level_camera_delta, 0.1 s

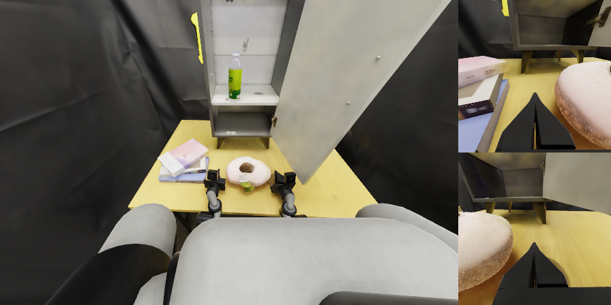R 238 539 398, -15 0 99, 99 0 15, 0. L -57 539 410, 17 0 98, 98 0 -17, 0. Base. Camera 597, 0 70 71, 100 1 0

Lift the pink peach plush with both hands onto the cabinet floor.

R499499503500500500500 L500500500500500500500
